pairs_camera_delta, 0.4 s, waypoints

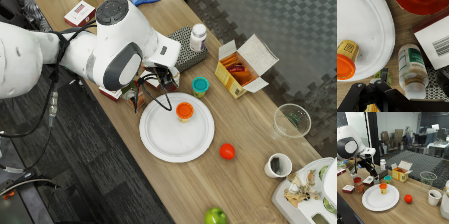R 4 -105 867, 32 26 91, -35 -86 37, 68. Camera 833, 0 -38 -93

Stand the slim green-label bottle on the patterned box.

position x=+7 y=-4 z=+7 rotation rx=+0.7 ry=-0.1 rz=+0.3 grip=-53
